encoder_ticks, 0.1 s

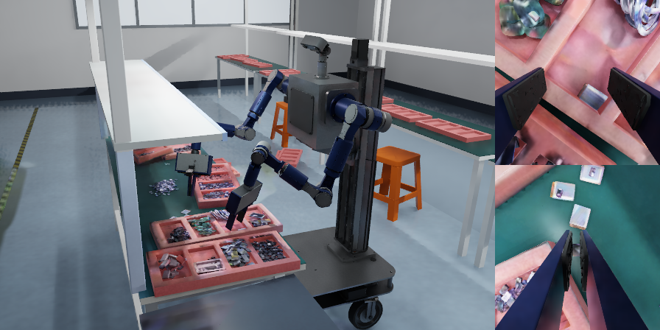R joints -54 100 87 -69 11 90 -47, 562 -100 69, 23 33 -91, 83 -55 1, 7. L joints -108 -95 118 -107 -13 105 18, 462 209 59, 21 -28 -94, -79 -61 1, 66. Camera 940 1678 857, -32 -88 -34, -94 34 0
1435,3184,3037,1264,2179,3067,1510,7,825,971,3390,832,1902,3248,2256,66

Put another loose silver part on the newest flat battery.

1433,3187,3038,1267,2171,3058,1522,0,825,971,3390,832,1902,3248,2256,65
